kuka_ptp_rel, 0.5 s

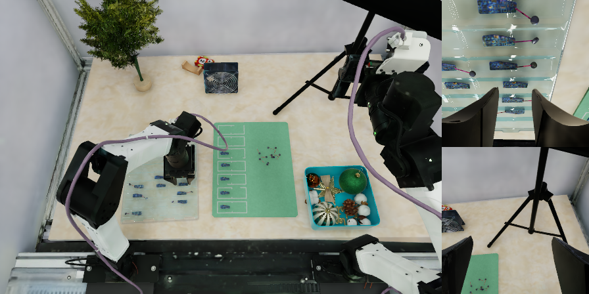R joints 21 56 78 -28 24 4, 315 -265 424, 99 -7 -11, -8 -100 -4, 86. L joints -29 100 61 -44 -4 -32, 254 156 28, 14 0 -99, 4 -100 0, 39. Camera -155 16 959, 49 2 -87, 0 -100 -2

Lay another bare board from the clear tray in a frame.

L: PTP_REL {A1 0.02, A2 0.20, A3 -0.25, A4 0.49, A5 0.00, A6 0.04}
L: GRIP(39.1)
